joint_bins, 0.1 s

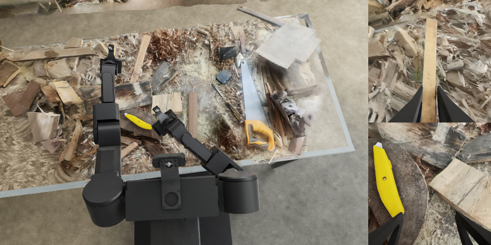R joints -14 5 46 -106 -12 -9 70, 367 66 102, 50 45 -74, 65 -76 -1, 73. L joints 50 -10 -6 36 -2 -7 -42, 703 307 82, 68 12 -72, -6 -98 -21, 19. Camera -18 -45 1292, 29 0 -96, -5 -100 -1

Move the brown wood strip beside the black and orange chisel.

129 129 127 127 129 127 130 189 128 128 128 131 128 128 127 0
